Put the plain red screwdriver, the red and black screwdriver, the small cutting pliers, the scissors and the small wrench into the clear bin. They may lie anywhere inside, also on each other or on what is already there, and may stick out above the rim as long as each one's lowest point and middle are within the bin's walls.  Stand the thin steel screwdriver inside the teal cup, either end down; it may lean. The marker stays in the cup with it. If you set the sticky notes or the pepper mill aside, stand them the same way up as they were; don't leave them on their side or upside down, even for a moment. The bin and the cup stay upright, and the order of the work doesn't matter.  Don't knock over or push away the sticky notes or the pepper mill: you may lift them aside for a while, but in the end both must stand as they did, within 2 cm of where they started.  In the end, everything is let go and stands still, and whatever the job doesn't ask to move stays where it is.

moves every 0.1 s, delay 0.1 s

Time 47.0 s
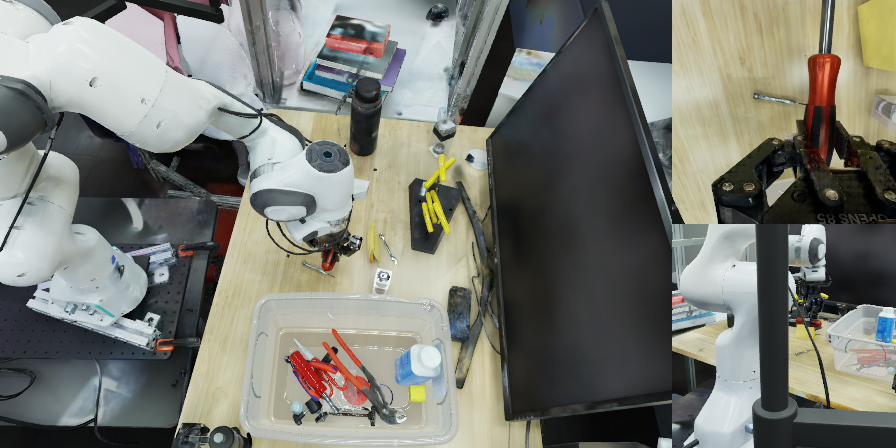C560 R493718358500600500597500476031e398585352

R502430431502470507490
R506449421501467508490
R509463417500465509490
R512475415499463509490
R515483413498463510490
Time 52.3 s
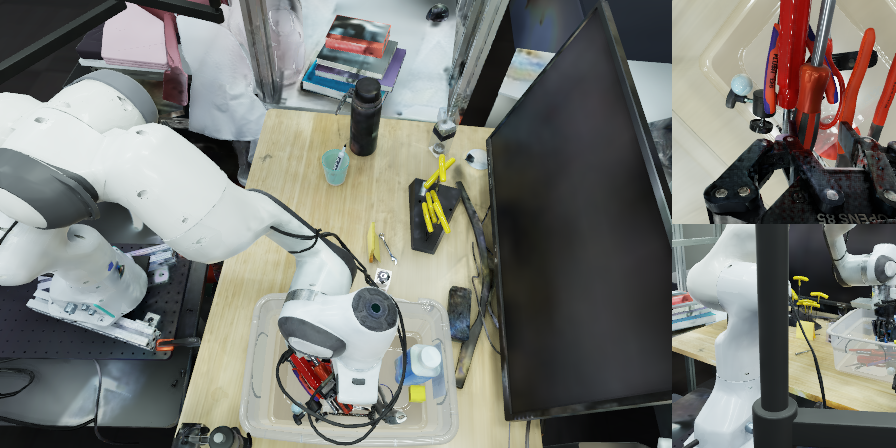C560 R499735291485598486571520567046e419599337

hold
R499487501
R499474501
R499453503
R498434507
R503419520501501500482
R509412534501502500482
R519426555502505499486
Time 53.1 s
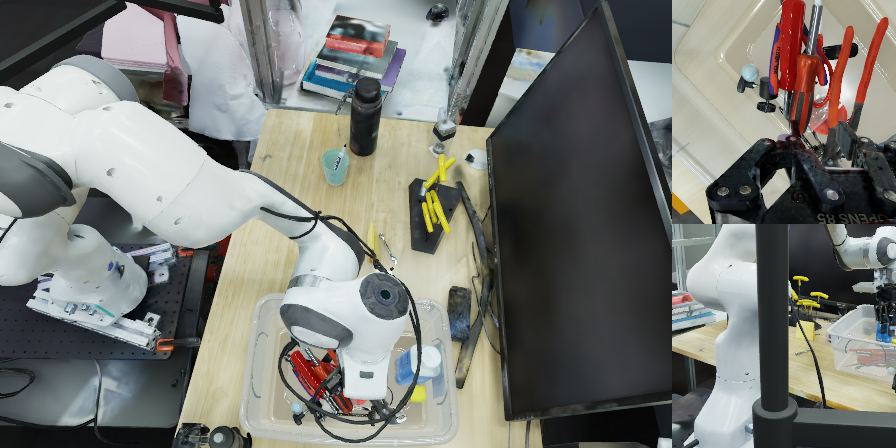C560 R502719292486598487571519567037e414595338

R527442571503508498495
R534469583504510497500
R538488587504511497500
R540501587505512497500
R542508585505513497500
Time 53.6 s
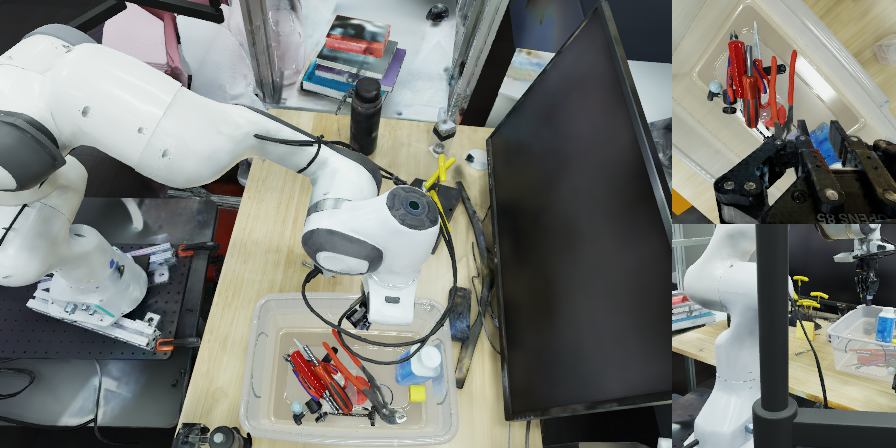C560 R514700318491599490576513564027e410591345

R544513583504513498500
R546515583504513498500
R543524580504513497500
R540532577504512497500
R531544563503511498500
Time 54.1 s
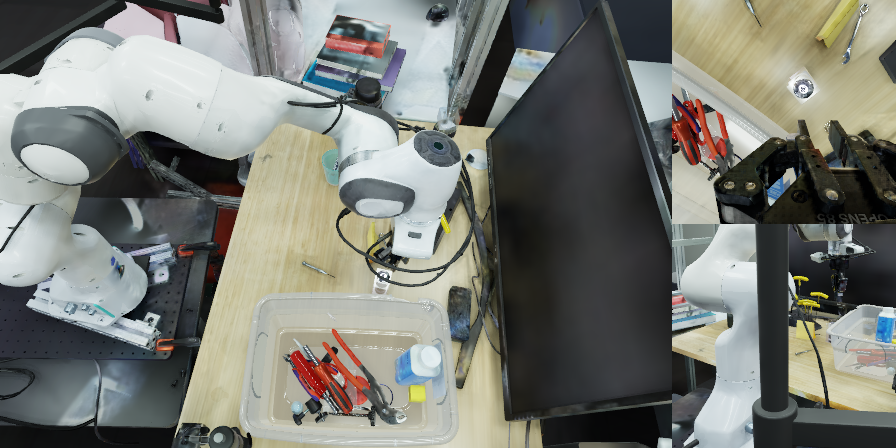C560 R529705349495600496583506555027e419598352

R525553552502509497500
R516557535502508498500
R508556523502506498500
R502548513501505499500
R499540508501504499500
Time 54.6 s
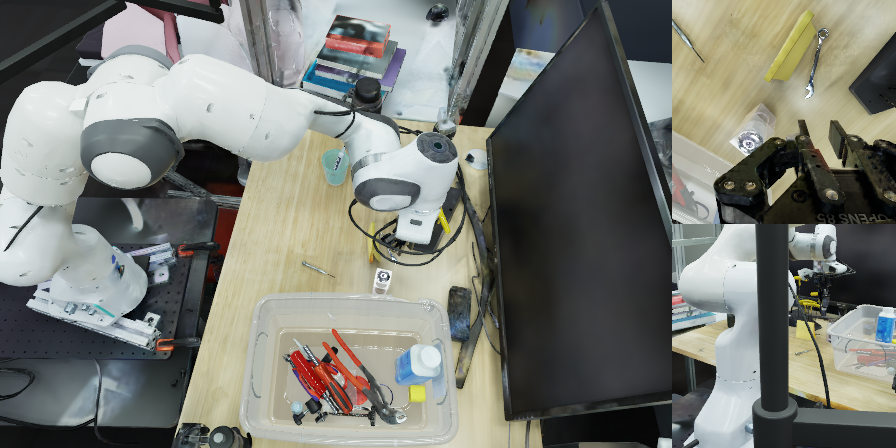C560 R535725364496600498586504551027e428608357

R498529507501504499500
R497521507501504499500
R497512507501504499500
R497505507501504499500
R497501507501504499500
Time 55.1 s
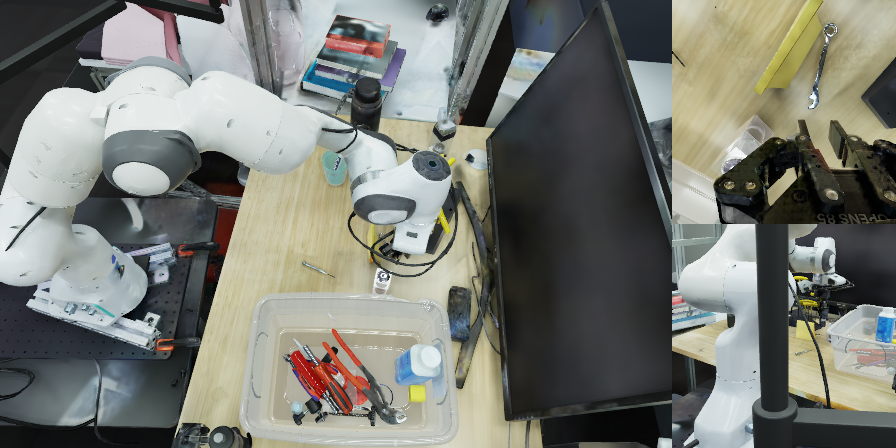C560 R535735364496600498586505550027e431613358

R497500507501504499500
R497500507501504499500
R497500507501504499500
R496500506501503499500
R496500504
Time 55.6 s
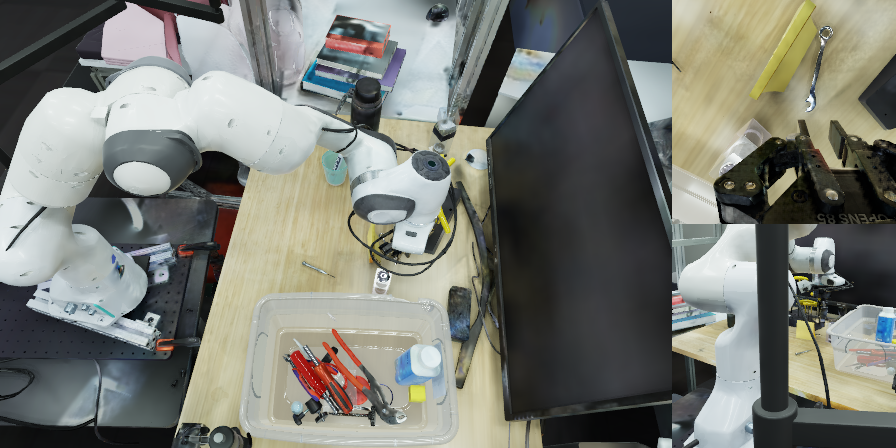C560 R535735366497600499587504548027e431613358

R496499501
R497498498
R498496498
R498496498
R499497498
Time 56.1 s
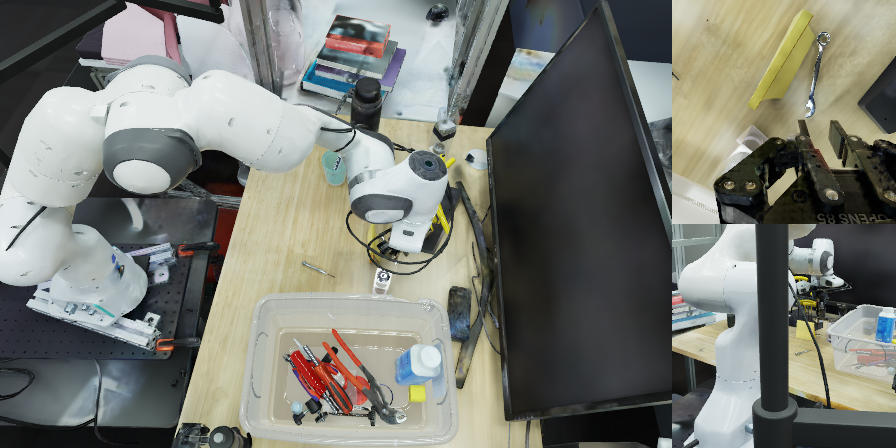C560 R534736367497600499588503547027e431613358

R499498499
hold
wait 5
R500504500
R500507500500499500500
R500507501
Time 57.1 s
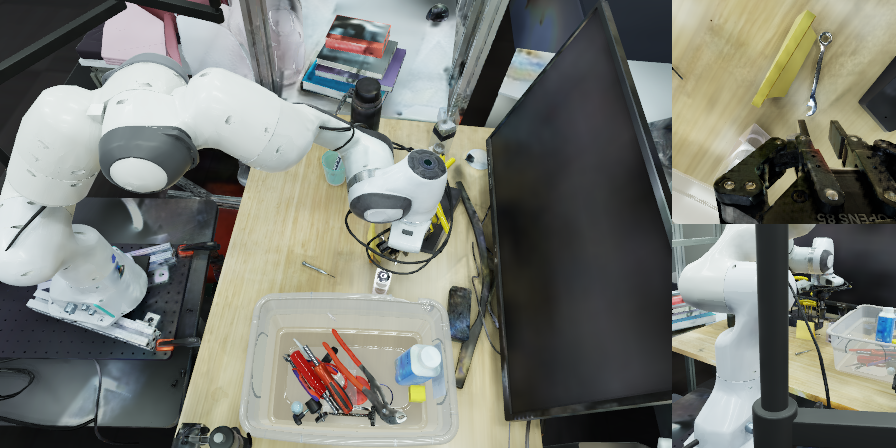C560 R534735366497600499588503547027e431612359

R501509501501498499500
R502511501
R502510501
R503511502501497499500
R503513502501497498500
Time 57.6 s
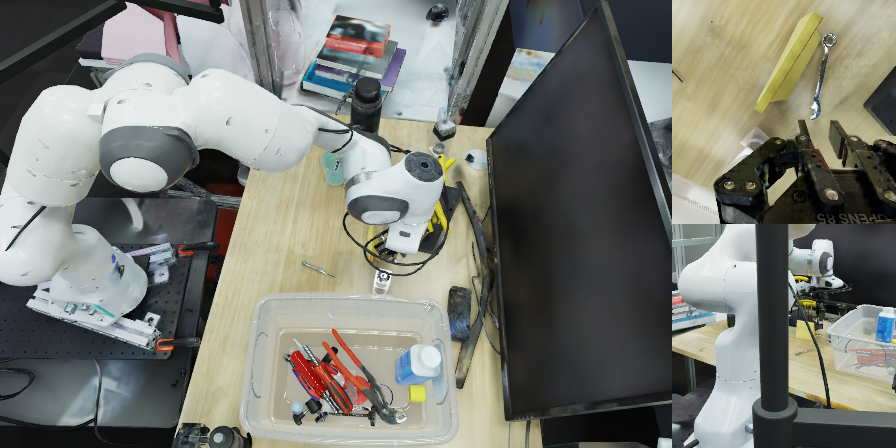C560 R533737366497600499588503547027e431612359

R504512502501497498500
R503513503
R503514503
R504512503
R504513503
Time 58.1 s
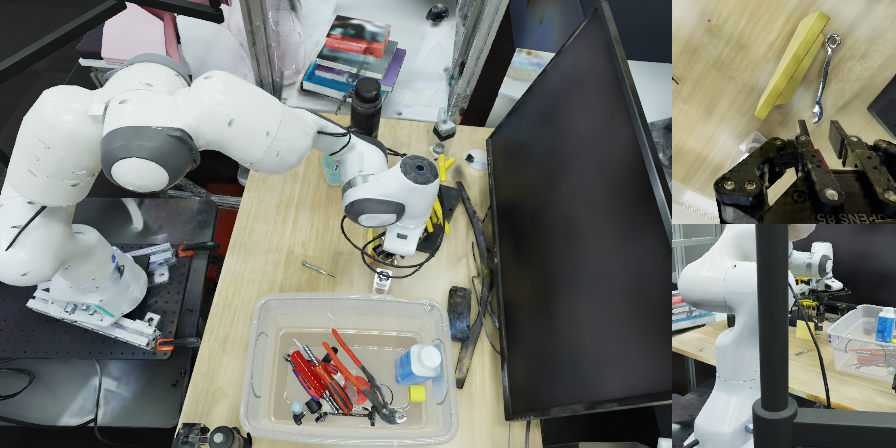C560 R532739367499600499588502547027e431612359

R504514503
R505513503
R504514503
R505514503
R505513503
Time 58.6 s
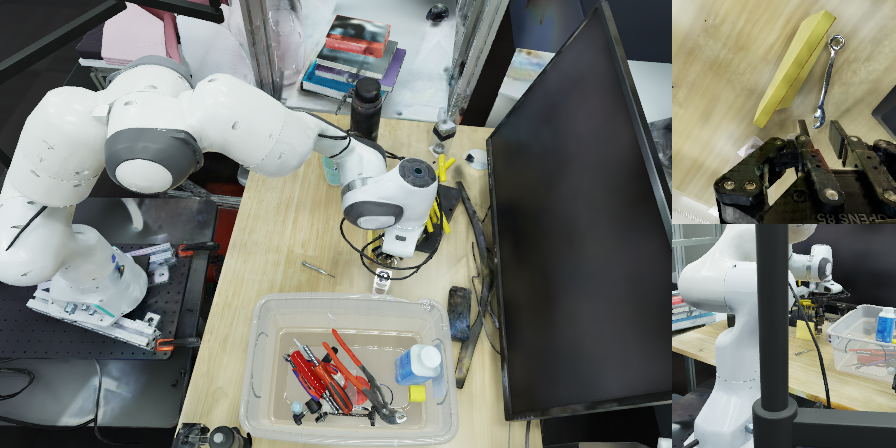C560 R532742367499600499588502548027e432613359

R505513503
R505513503
R505513503
R506513503
R506513502
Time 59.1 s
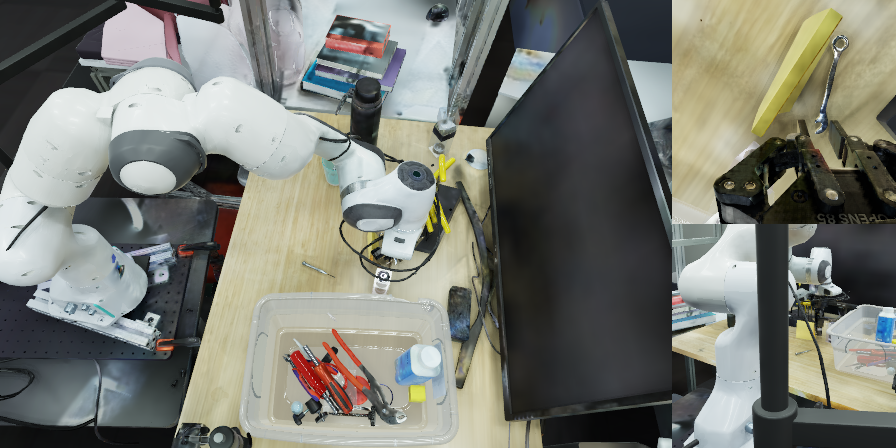C560 R532744367499600499588502548027e432614359

R506513502
R506514502
R506514502
R507514503
R500500500500500500500
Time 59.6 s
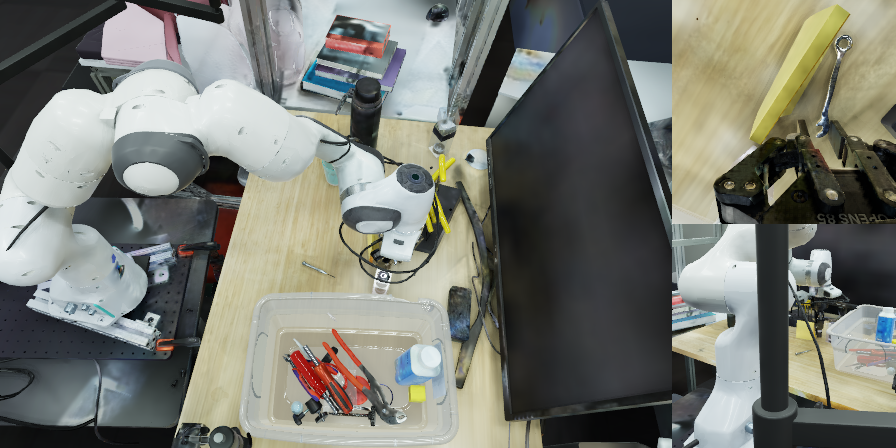C560 R532746367499600499588502547027e433615359

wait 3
R500500501500500500473
R500500501500500500473
R500500500500500500476
R500500500500500500486
R500500500500500500488
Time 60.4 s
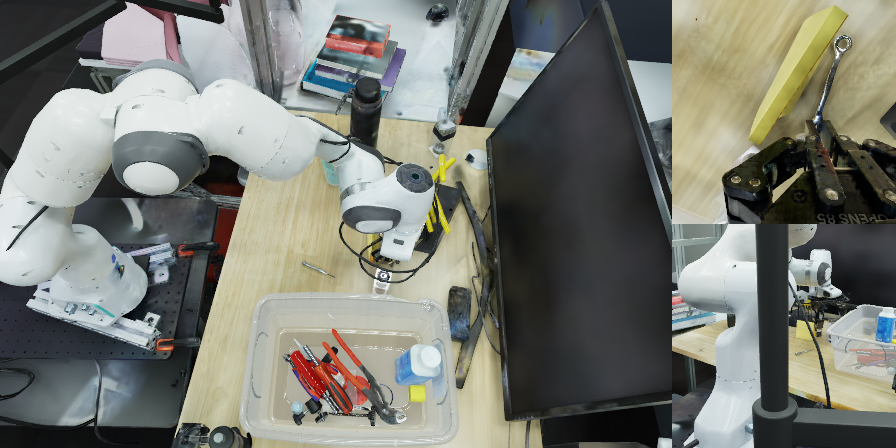C560 R532746367499600499588501547012e433615360

R500500500500500500488
R500500500500500500488
hold
R500488500
R500476500
R499456498
R496440496
R491431490500493502490
R488429485500486502490
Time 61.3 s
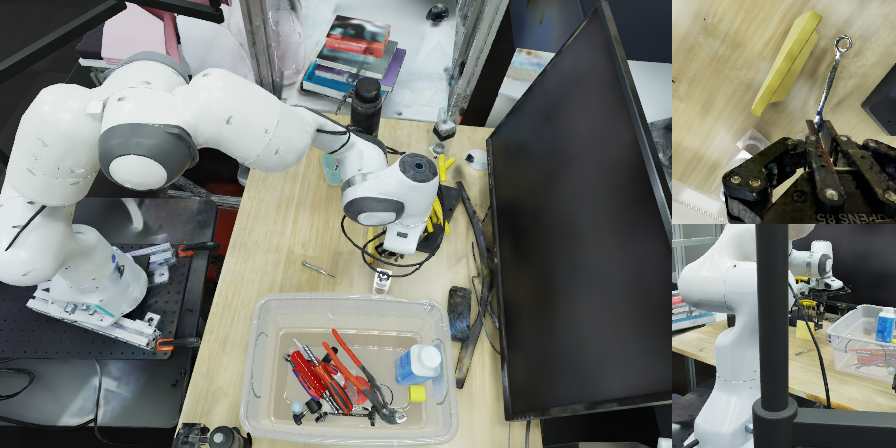C560 R534735367501600499588500547012e429610359

R485439480500474502490
R484450476499466502490
R483461473499461502490
R484468473499458502490
R484472473499457502490
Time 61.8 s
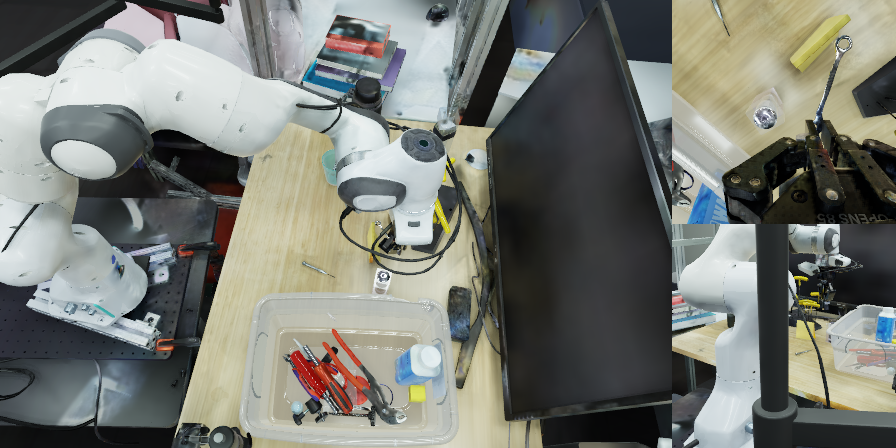C560 R531714360501600500568500573012e420600355

R485473473499456502490
R485475472499456502490
R485477471499456501490
R485479470499456501490
R485481469499456501490
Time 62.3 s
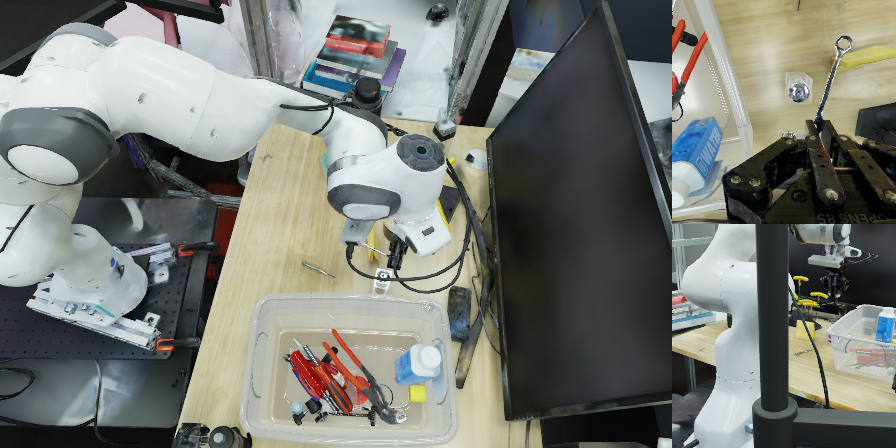C560 R528705350501600500523500597012e415595350

R485483468499456501490
R485484468498456501490
R485486468498456501490
R485487468498456501490
R485489468498456501490
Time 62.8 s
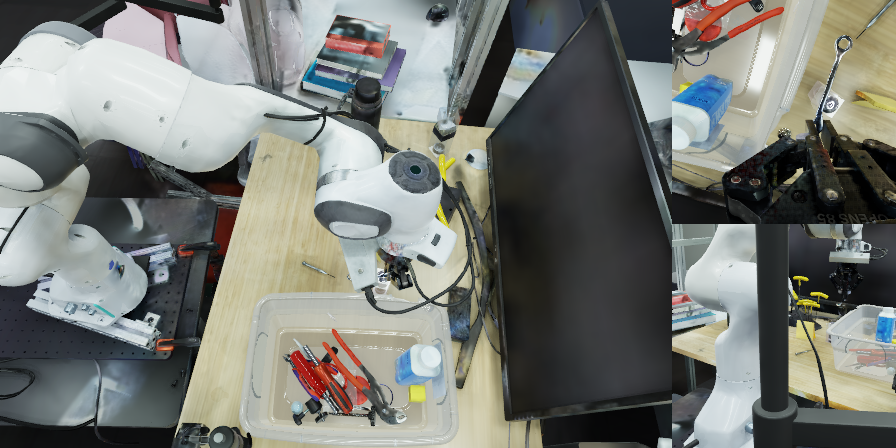C560 R524701338501600501470500595012e411592345

R486490467499456501490
R485492466499456501490
R485494466499456501490
R484498466499457501490
R484501467498457501490
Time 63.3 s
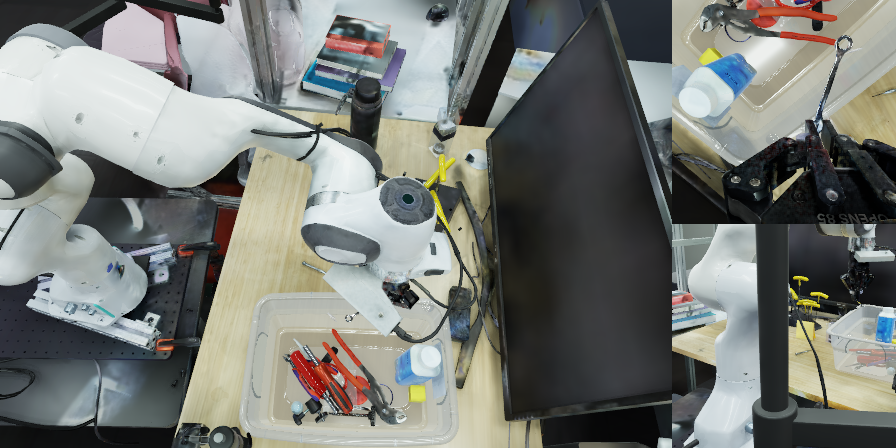C560 R519699326501600501426500567012e408590341

R483507468498456501490
R483512469498456500490
R484520473499456500490
R486526475499457499490
R488538480499466498490
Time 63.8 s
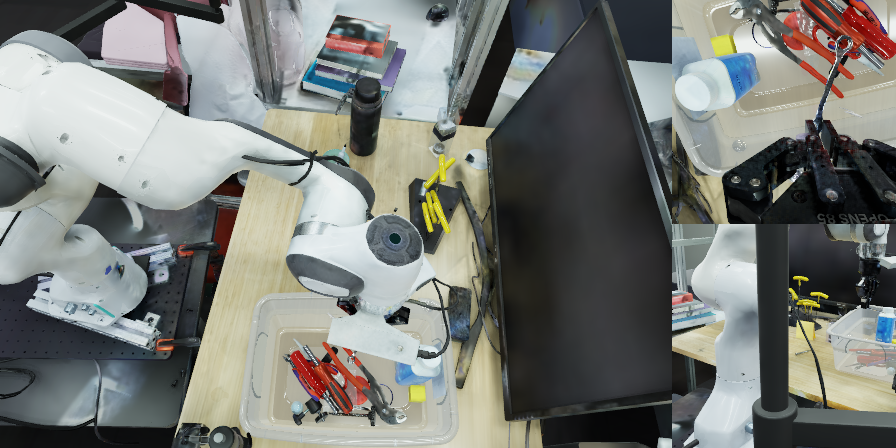C560 R512704315498600501402498521012e406590338

R490549483498474498490
R492557489498484498490
R494560494499490498490
R498553497499494498490
R501545497499495498490
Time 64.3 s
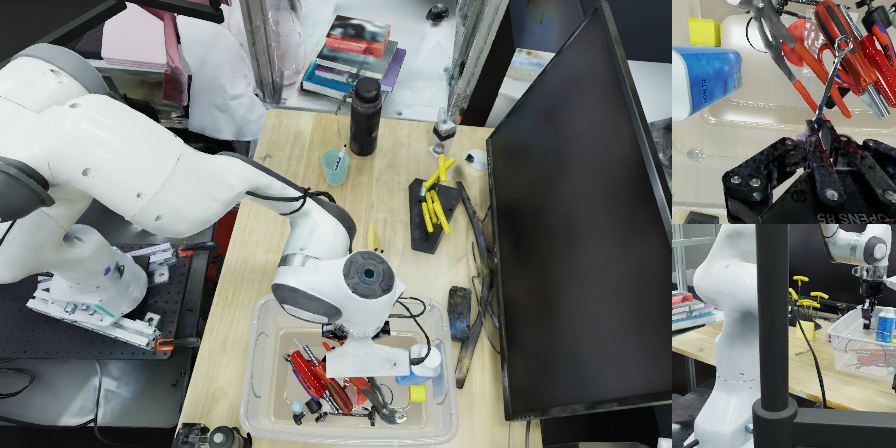C560 R505722311498600501400498498012e409592335

R504533497499496498490
R506526496499496498490
R507519496499497498490
R507515495499497498490
R507512495499497498490
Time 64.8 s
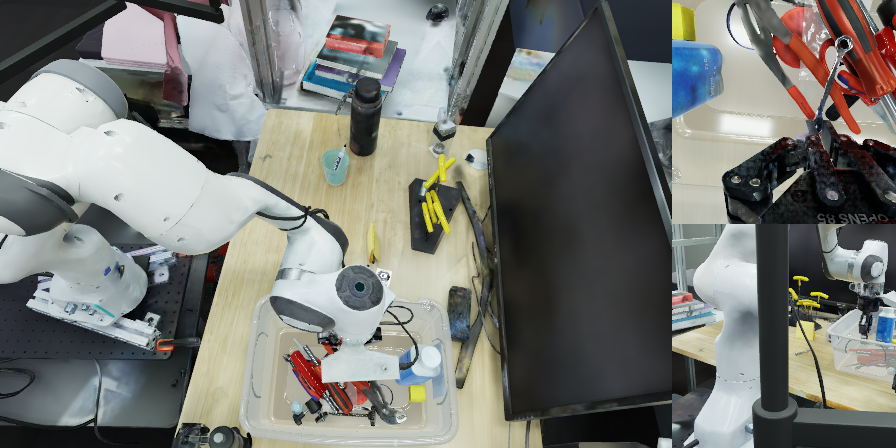C560 R503734312498600501400498497012e414596333

R508510495499497498490
R507508495499497498514
R507507495499497499513
R507506495499497499513
R508505495499497499500
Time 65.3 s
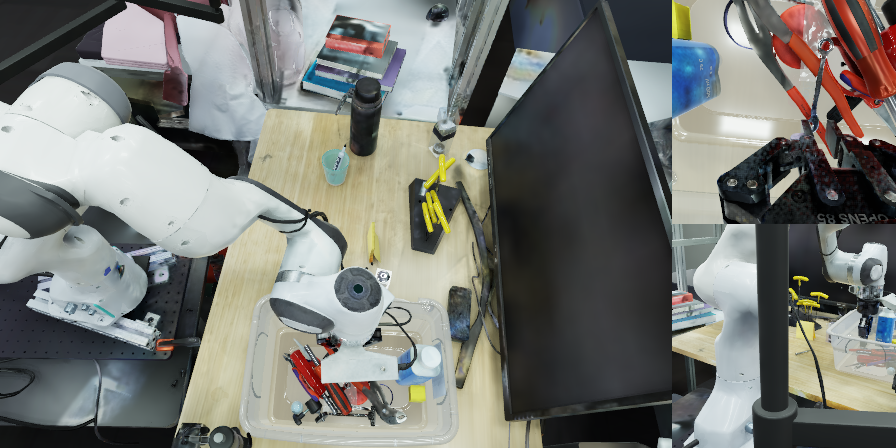C560 R502735312498600501400498496023e414596333

R508504495499497498500
R509503495499497498500
R508503496
R507502497
R506501499
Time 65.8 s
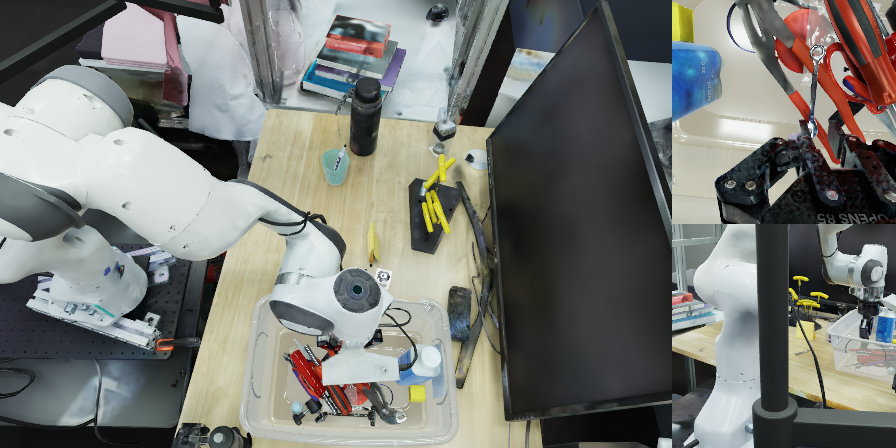C560 R503736311499600500400499494025e415597332

R505500500
R504500500
R502500501
R500500500
hold
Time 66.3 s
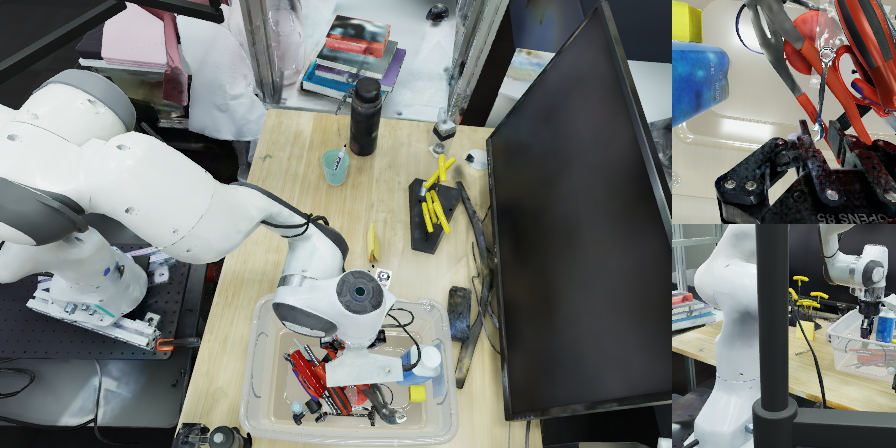C560 R505737310500600500400500494025e415597331

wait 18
R499486500
R499474500
R500452500
R501433501
R503415507499498499505
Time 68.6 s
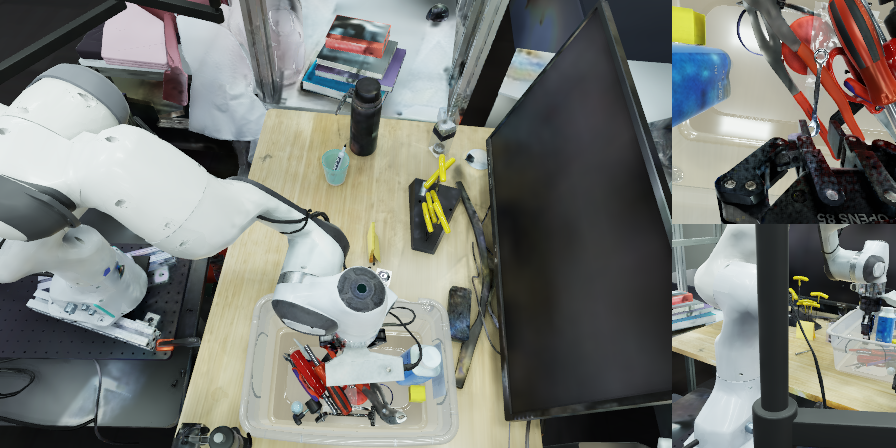C560 R504731310499600499400499494025e413595333

R505405514498496499505
R515413535494487498500
R523426551490479497500
R532462569486472496500
R537492579483469495500
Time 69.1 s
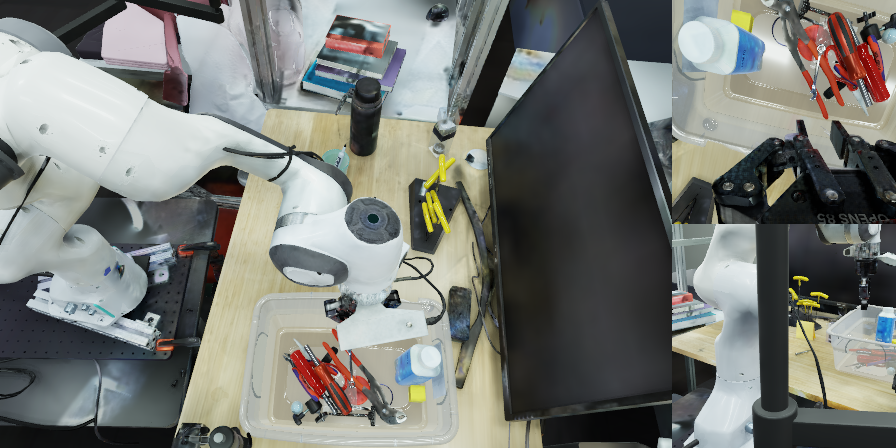C560 R509701318502600492402500480030e401587340

R528520582483467494500
R522536582483467491500
R495545573485466488500
R470548566486466486500
R445543552489467485500
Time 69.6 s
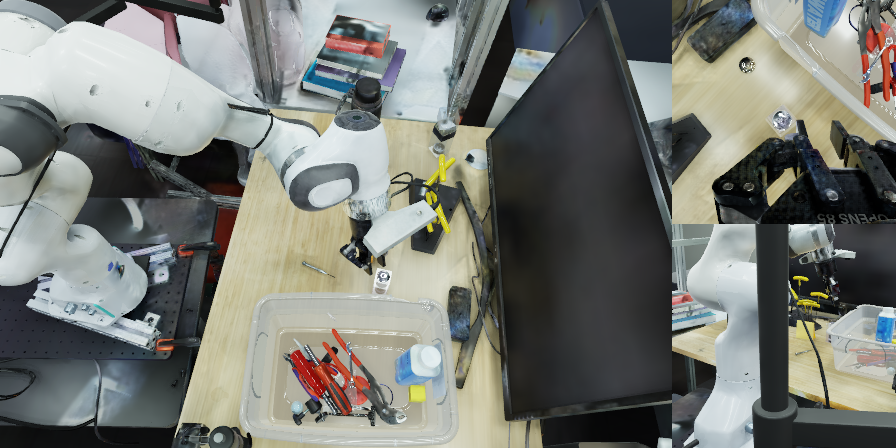C560 R516707347518594472421497439030e402587348

R431534540491470485500
R440518525496479488500
R443514519498483489500
R462505514501489492500
R461512517501488491500
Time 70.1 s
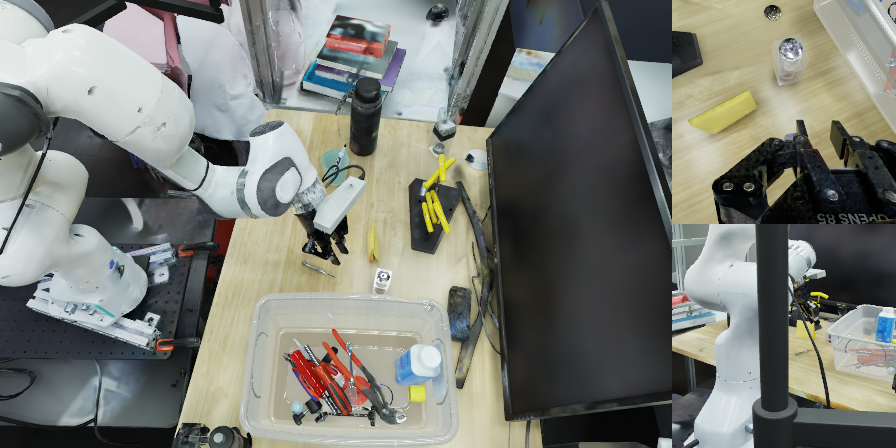C560 R497721358541586469447495416030e397584351

R470509516502491494500
R469519518502491494500
R468526518503491494500
R474532516504494495500
R479536514504497498500
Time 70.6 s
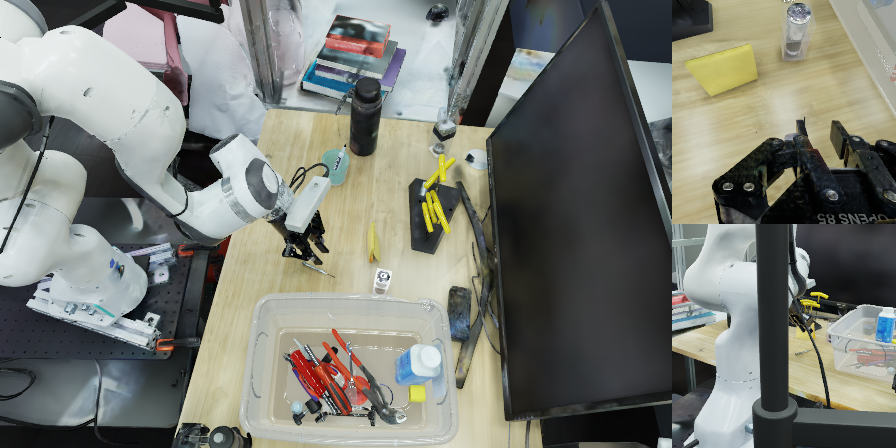C560 R487727361553581473460496409030e395584352

R488533511504500500500
R494529509503501500500
R499520509503502500500
R502512510503502500500
R503507510503501499500
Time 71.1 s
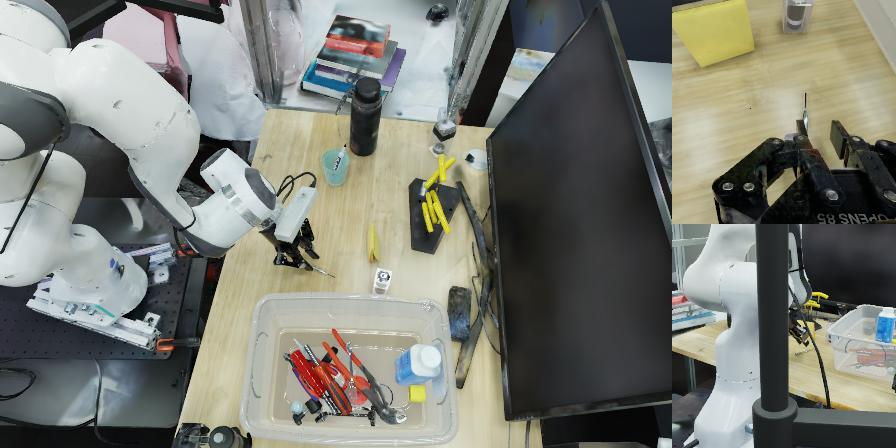C560 R482736361554581475461497408030e401586352

R502505510503501499500
R501504510503501499500
R500504510503501500500
R501504508
R500503506
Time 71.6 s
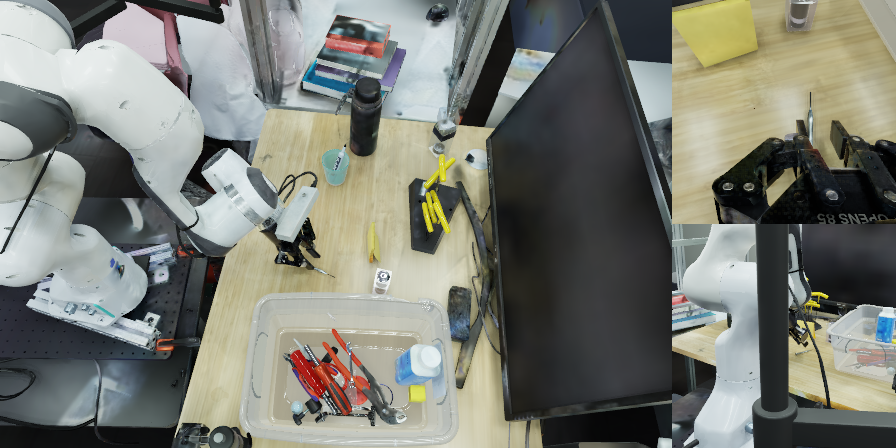C560 R483737363554581476461498408030e402587353

R500502503
hold
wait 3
R499503500
R499505500
R498508500
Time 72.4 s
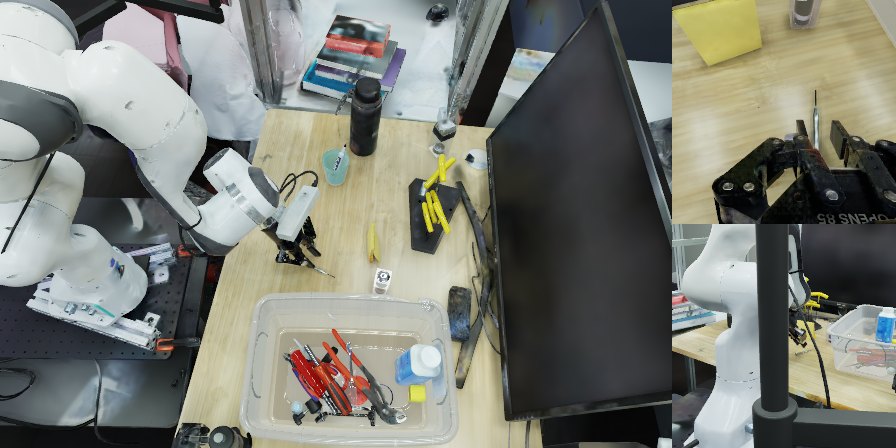C560 R483738364554581476461499408030e403587353

R497510500
R497511499
R497511499
R497510499
R497509498
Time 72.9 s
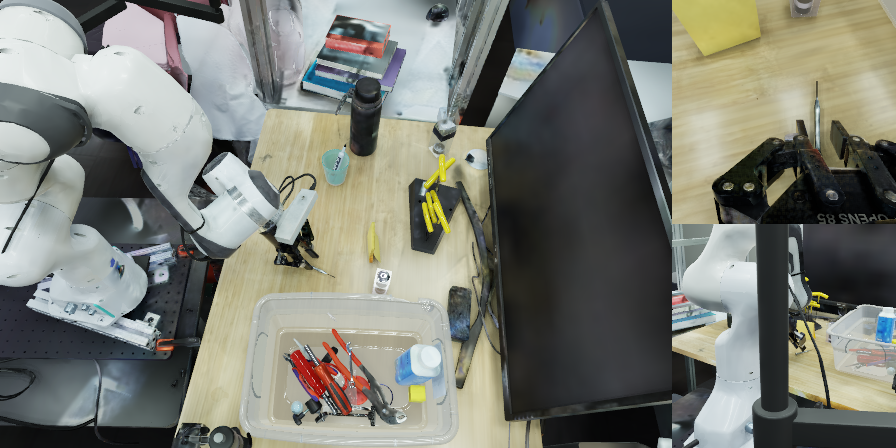C560 R481741364553582477461500408030e405589353

R498509498
R500509498
R501509498
R502509499
R503509499
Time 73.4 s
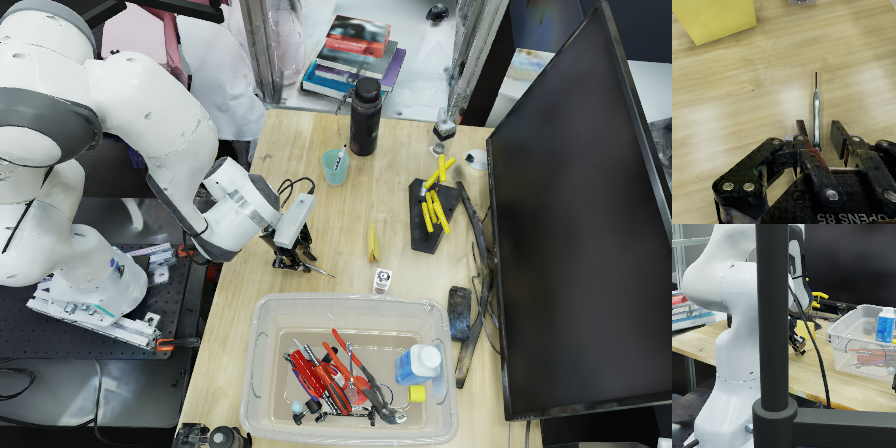C560 R480744364553582478461500408030e408590353

R503509500
R501512499
R500500500500500500500
R500500500
hold
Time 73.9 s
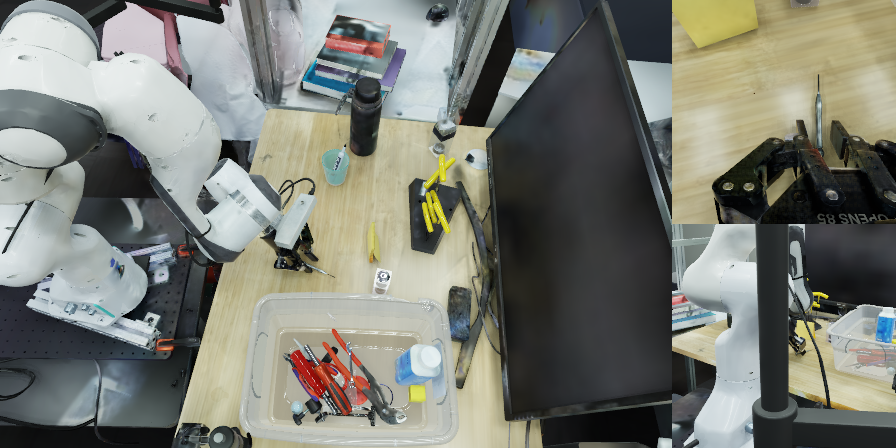C560 R481745364554581478461501408030e409590353

hold
R500500500500500500470
R499500500500500500470
R499500500500500500474
R499500500500500500483
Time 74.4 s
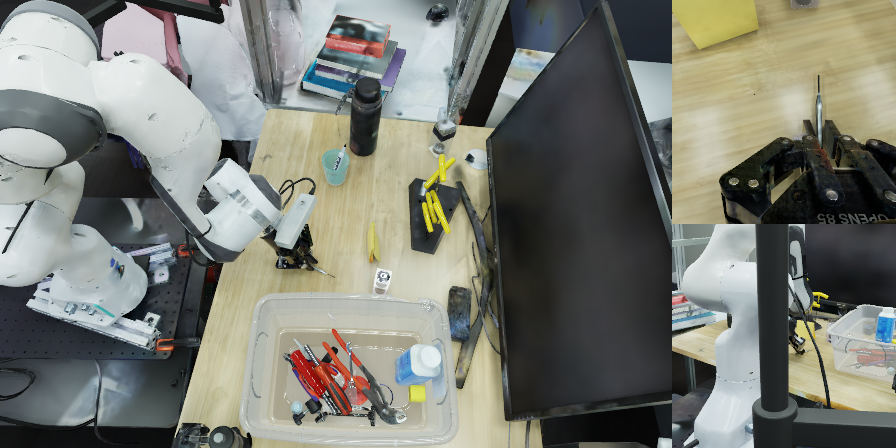C560 R482745364554581478461501408012e409590353

R499500500500500500493
R499500500500500500494
R499500499500500500494
R499500499500500500494
hold
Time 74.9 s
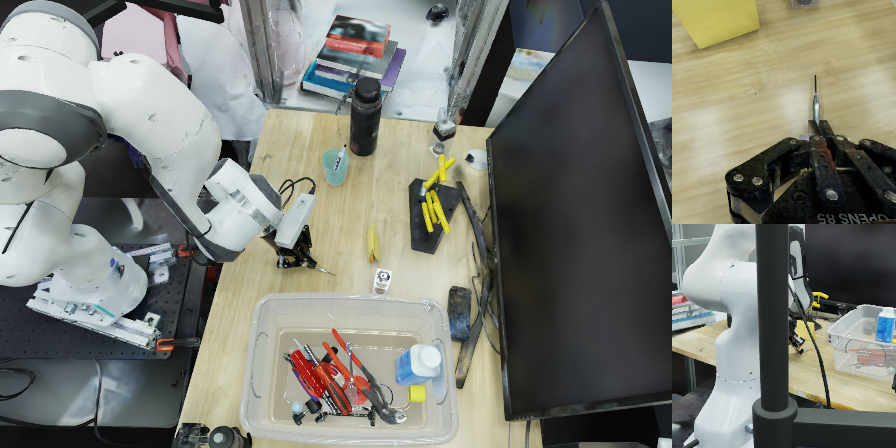C560 R482745364554581478461501408006e408590353

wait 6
R499492499500501501494
R499484500501501502494
R499472501502502505494
R500460502502502507494
R502449506503501509494
R502443509503501509494
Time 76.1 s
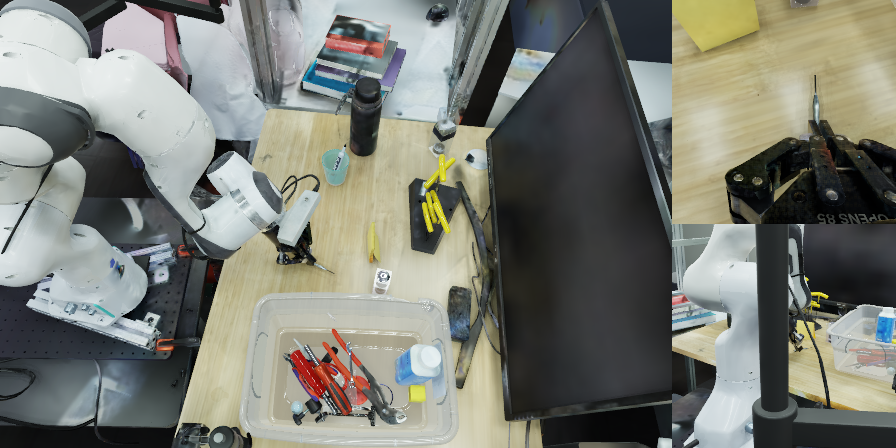C560 R481741365548585479458501409006e405588352

R501443516504501508494
R500445522504500508494
R498450530504500508494
R498455538504499509494
R498460543504500511494
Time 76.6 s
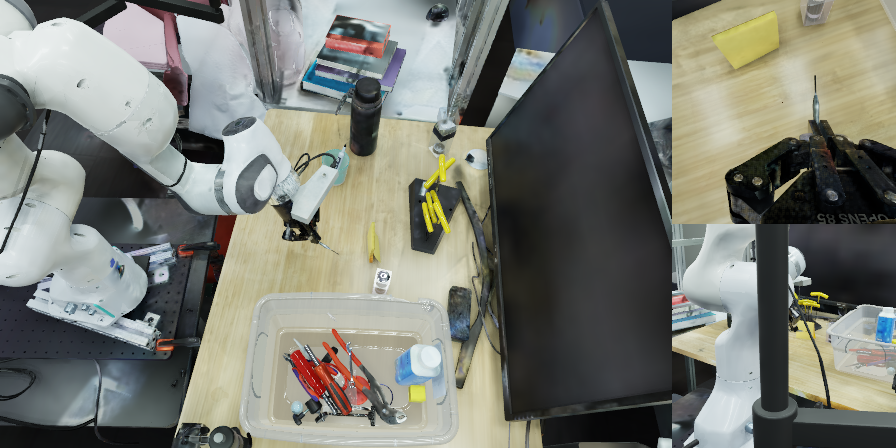C560 R484724373537591483454502411006e392582353

R498464546504500512494
R501468549506501515494
R505471553507502518494
R507474555510503522494
R509476559513504525494
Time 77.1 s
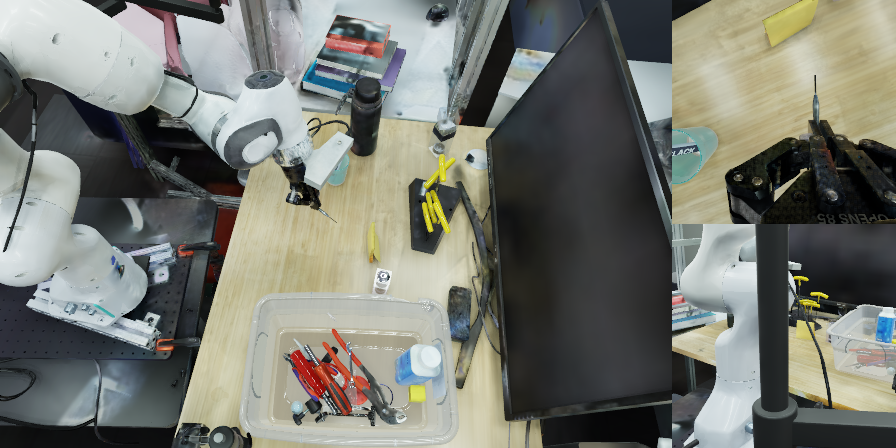C560 R484712390521597489449501414006e386581357

R510480563517504528494
R512483565520505530494
R513485567521505530494
R513486567522504530494
R513489566523504529494
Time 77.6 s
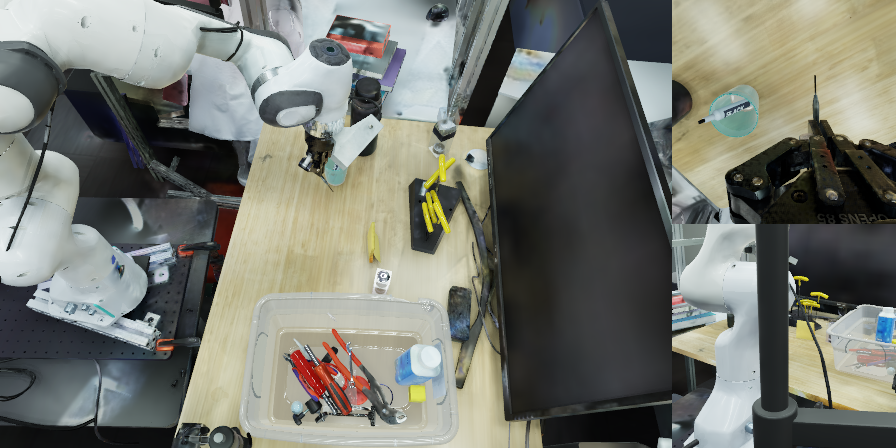C560 R486704409489599507440499420006e396585359

R513491565523504527494
R513498559521503523494
R512504553520502520494
R508509541516500516494
R505512531514499512494
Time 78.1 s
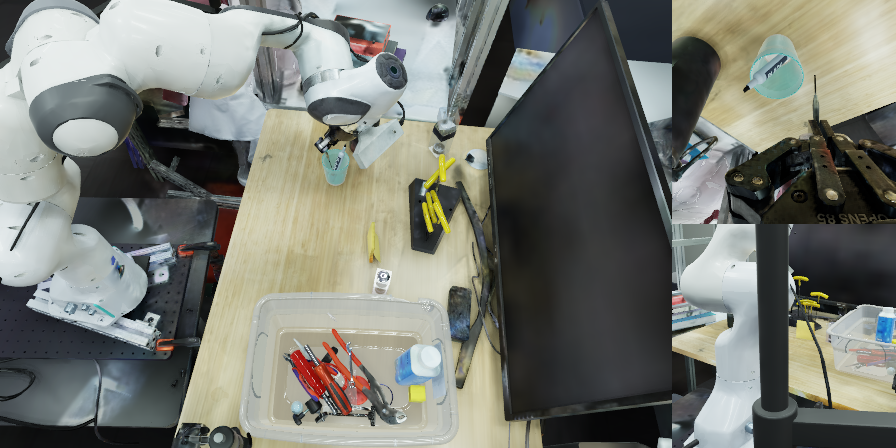C560 R489704427464588530433497426006e414595360

R503509521511498508494
R501505516509498505494
R500498513507497503494
R499494513506497502494
R498491513505497502494
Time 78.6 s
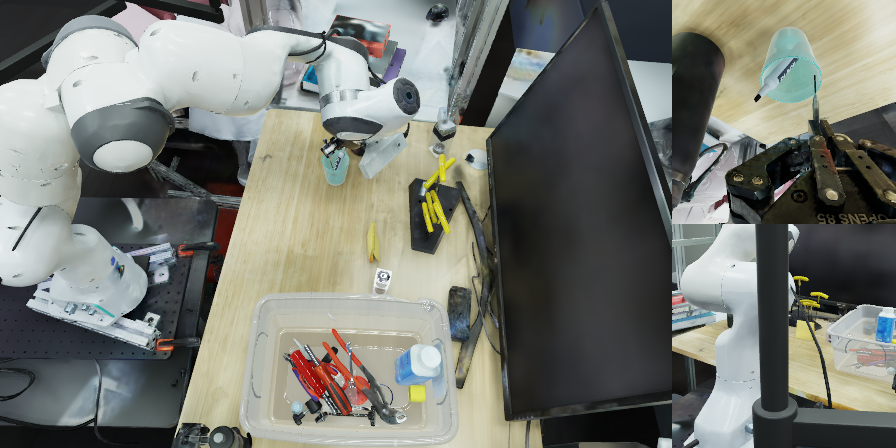C560 R490710430458584536431497427006e421601360

R498491512505497502494
R497492511505497502494
R497493511505497502494
R498495509504497501494
R499497506503498501494
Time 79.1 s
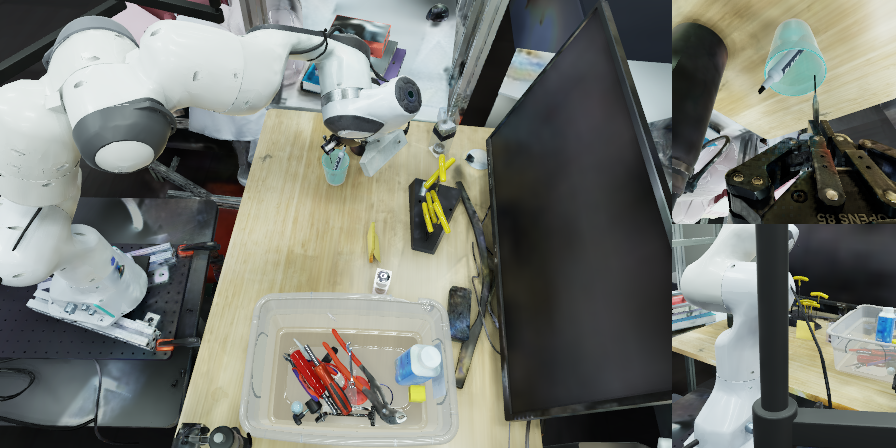C560 R490708432457582537432498426006e421602360

R500499504
hold
hold
hold
hold
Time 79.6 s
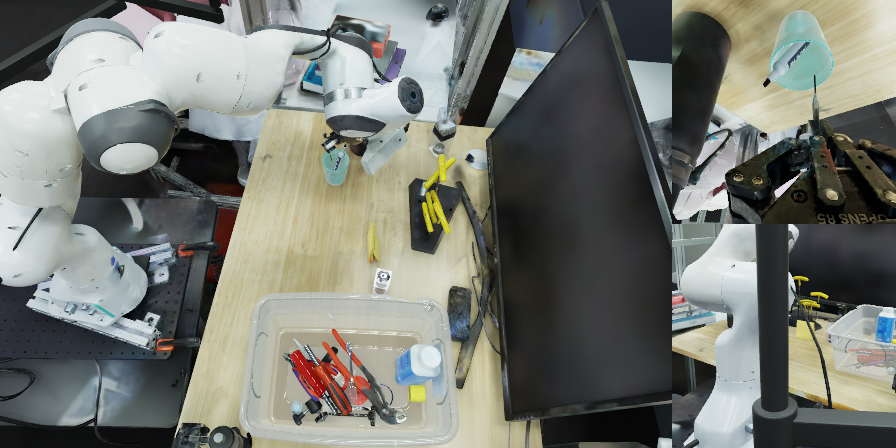C560 R490708433456581539434500425006e422602360

hold
R500500498
R500500498
R500500498
R500500498
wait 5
R502505501
R505510503
R508520502
R512529502
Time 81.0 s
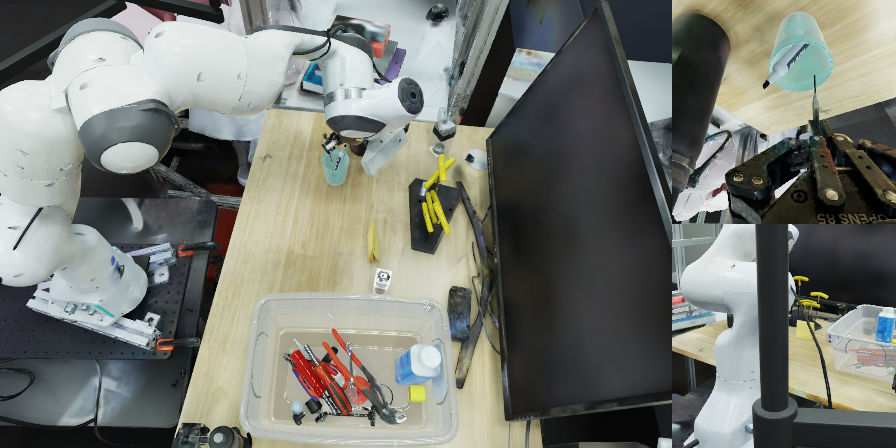C560 R490708433455581538434499425006e423603361

R514535500
R516539498
R515536497
R514532497
R512525497499499497494
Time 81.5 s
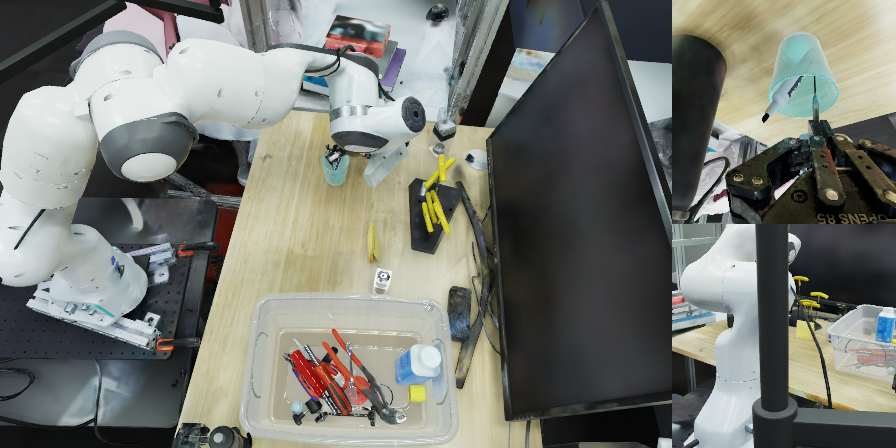C560 R492718432454580539433498426006e427608361

R511520498499499497494
R509516498499499497494
R509514499500499497494
R508512499500499497494
R508510500499499497494
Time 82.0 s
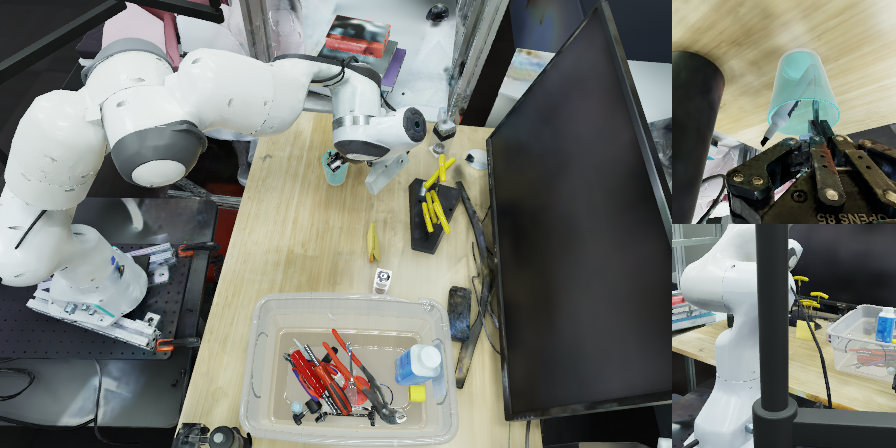C560 R492723431454580539433498426006e429610361

R507508500499499497494
R507507500499499497494
R507507500499500497494
R507507500
R506506500
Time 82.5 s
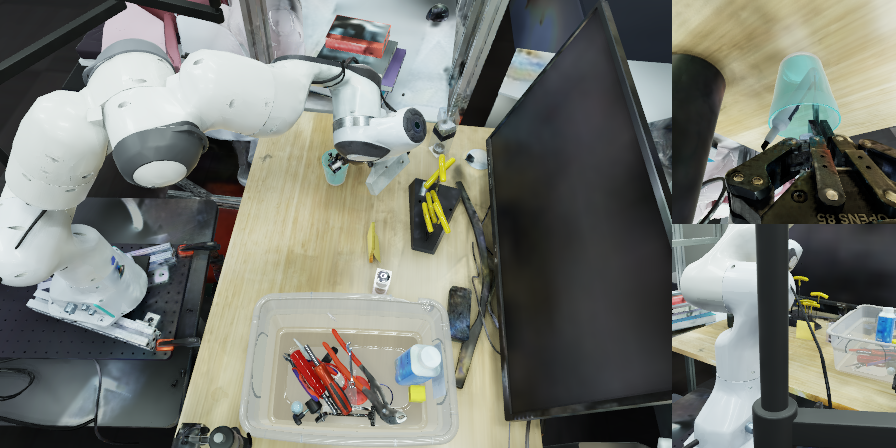C560 R493724431455580539434498425006e429611361

R503505501
R502503502
R501501502
hold
R500498501
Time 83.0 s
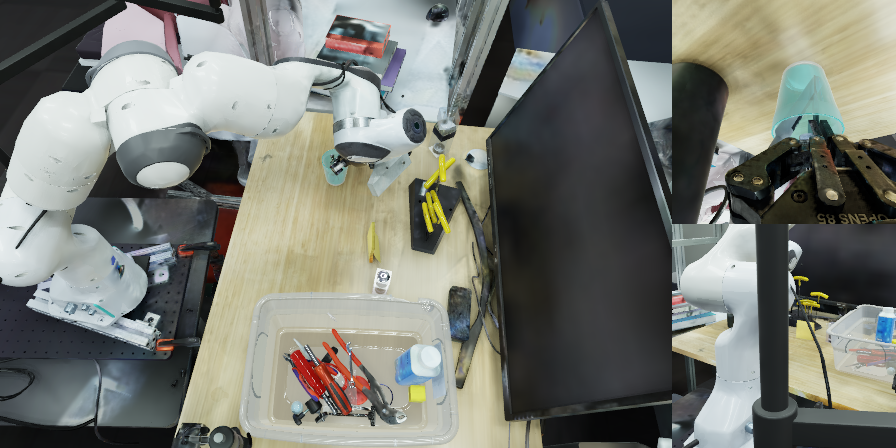C560 R494726431456581538434499425006e430612362

R499498501
hold
hold
hold
hold
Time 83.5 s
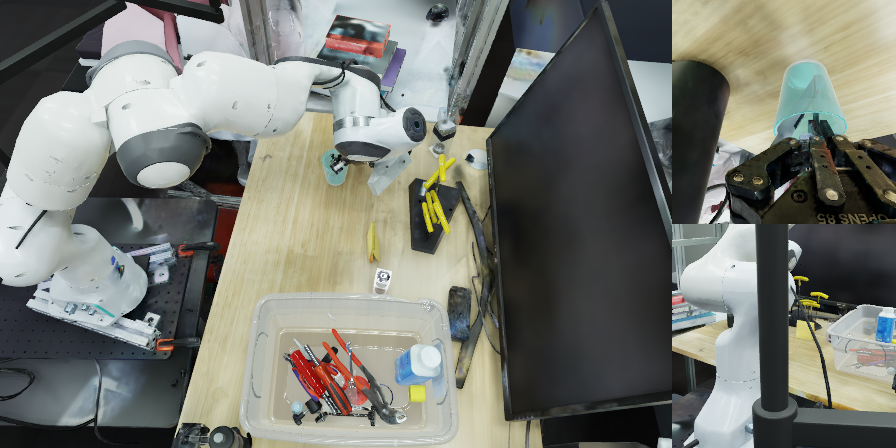C560 R495726431456581538434499425006e430612362

hold
hold
hold
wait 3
R499500499500500500514
R499500499500500500512
